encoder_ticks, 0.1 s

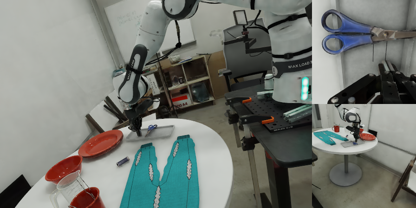R joints -13 59 -2 -85 2 147 -2, 680 -182 17, 4 -1 -100, 25 97 0, 1. Camera 346 679 439, 21 -93 -30, -95 -11 -30
1896,2714,2023,1077,2076,3724,2027,1

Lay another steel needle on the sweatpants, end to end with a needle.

1895,2751,2024,1151,2076,3682,2027,0
